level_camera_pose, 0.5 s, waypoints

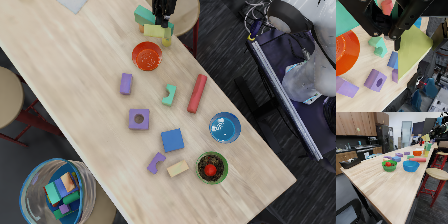R -20 1016 498, -11 36 -93, 44 -82 -37, 49. Camera 1243, 0 98 19, 100 0 0
R495754374489536407544418463049

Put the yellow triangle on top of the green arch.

R492752394464511407513402483010
